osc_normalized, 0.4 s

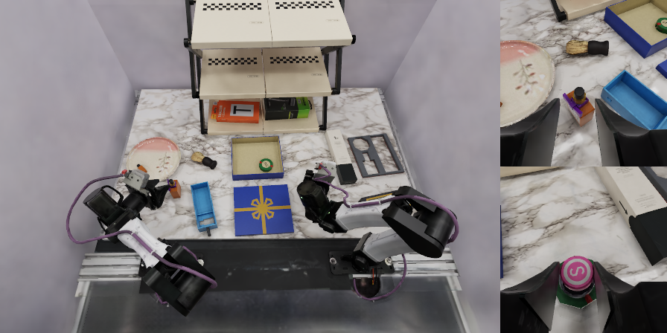R 281 -181 63, 94 -22 -26, -22 -97 0, 35. L 228 337 132, 87 -47 -17, -47 -88 2, 37. Camera -179 54 929, 51 -1 -86, -1 -100 0

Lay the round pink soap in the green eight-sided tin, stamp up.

[-0.003, 0.009, -0.030, -0.003, 0.021, -0.005, 0.51, 0.000, 0.000, 0.000, 0.000, 0.000, 0.000, 0.12]
